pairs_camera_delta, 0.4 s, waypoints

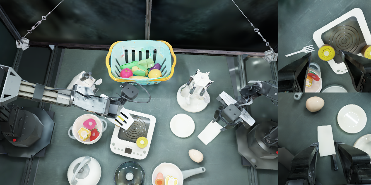R 304 123 970, -48 64 60, -63 -72 27, 32. L -75 94 976, 16 22 96, 76 60 -27, 61. Camera 1020, 0 -41 -91

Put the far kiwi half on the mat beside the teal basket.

R: position x=-1 y=-1 z=+0 rotation rx=+0.1 ry=-0.1 rz=+0.0 grip=+2 | L: position x=+0 y=+21 z=+31 rotation rx=-0.5 ry=+0.6 rz=+1.3 grip=+1
